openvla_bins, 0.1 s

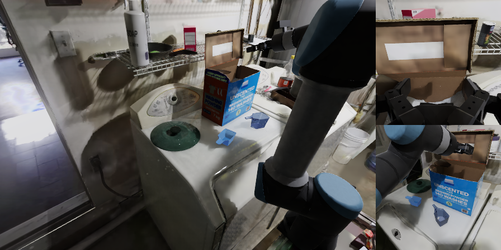R 317 -367 886, -59 -11 80, 78 -33 53, 85. Camera 560, 2 -83 -56

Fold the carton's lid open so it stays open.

done
